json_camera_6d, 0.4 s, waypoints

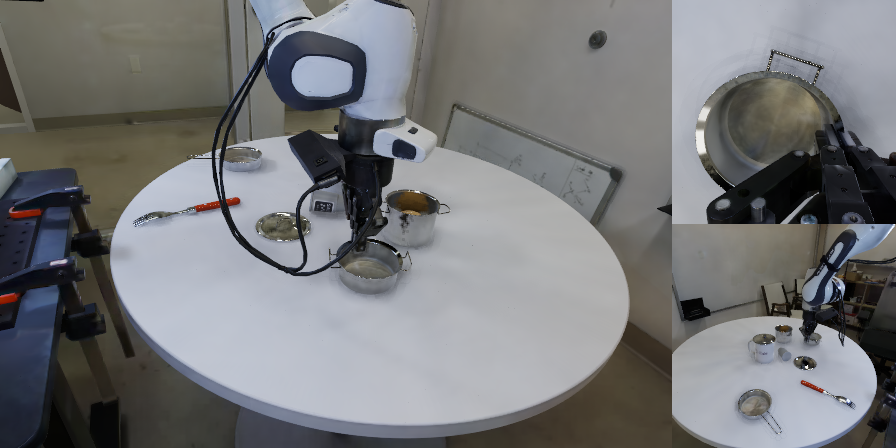R 36 33 650, -6 85 52, -32 -51 80, 3. Camera 393, 6 -85 -52
{"arm": {"position": [0.036, 0.033, 0.650], "rotation": [-0.944, 0.118, -0.309, -0.325, -0.509, 0.797], "gripper": 0.003}}

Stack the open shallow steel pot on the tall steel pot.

{"arm": {"position": [0.030, 0.009, 0.635], "rotation": [-0.944, 0.116, -0.310, -0.324, -0.508, 0.798], "gripper": 0.000}}
